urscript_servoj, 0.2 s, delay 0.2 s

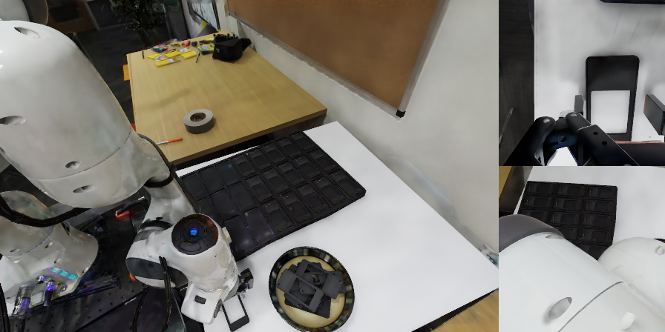R joints -42 35 -1 -147 -5 182 58, 303 -278 21, 0 -1 -100, 99 -12 0, 63. Camera 304 -496 696, 31 63 -71, 85 -52 -10
servoj([-0.7366, 0.6047, -0.0217, -2.5576, -0.0900, 3.1780, 1.0036])
rq_move(71)

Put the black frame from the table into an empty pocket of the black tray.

servoj([-0.7479, 0.6396, -0.0190, -2.5374, -0.0959, 3.1900, 0.9975])
rq_move(78)
